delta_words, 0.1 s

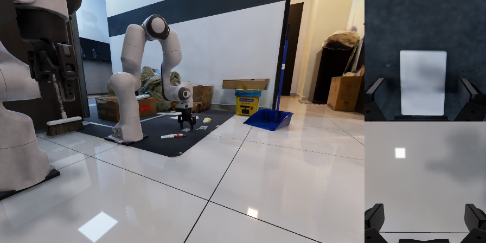R -271 31 353, 1 100 0, -87 0 49, 85. L 32 328 1143, 1 100 0, -85 1 52, 72. Camera 347, 0 24 97, 100 0 0

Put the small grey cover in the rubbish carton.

L right 0 tipaway 0 close 40
